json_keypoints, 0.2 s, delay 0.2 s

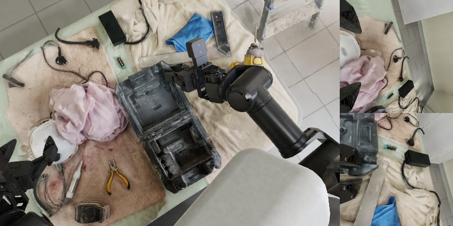R 492 -141 66, 64 22 -73, 0 -96 -28, 22. L 480 308 207, 70 -36 -62, -44 -90 3, 92. Camera 196 35 1076, 16 -10 -98, -52 -86 0
{"right": {"points": [414.2, -167.1, 154.3, 491.4, -120.8, 72.3, 491.7, -161.1, 60.5]}, "left": {"points": [396.5, 350.7, 281.5, 455.7, 257.2, 208.6, 504.6, 358.4, 205.3]}}

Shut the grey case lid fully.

{"right": {"points": [377.8, -163.8, 173.1, 475.5, -128.3, 112.3, 477.3, -147.6, 107.3]}, "left": {"points": [382.9, 320.4, 307.9, 417.2, 219.6, 232.1, 481.8, 300.0, 224.9]}}
